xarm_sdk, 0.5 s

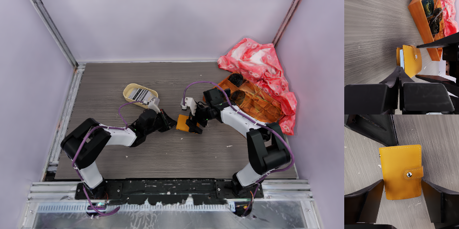R 297 -112 71, 17 68 -72, 97 -25 -1, 78. L 304 -31 65, 61 -66 -43, -15 -63 76, 0. Camera -158 -29 966, 49 1 -87, -1 -100 -2
right.set_servo_cartesian([297.1, -111.9, 70.9, -179.1, -44.3, 74.7])
right.set_gripper_position(743)
left.set_servo_cartesian([303.5, -30.7, 65.0, 119.7, -29.1, 27.0])
left.set_gripper_position(0)

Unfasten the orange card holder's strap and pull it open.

right.set_servo_cartesian([297.1, -111.8, 62.5, -177.5, -43.0, 61.4])
right.set_gripper_position(359)
left.set_servo_cartesian([315.1, 31.7, 81.8, 119.6, -29.1, 26.5])
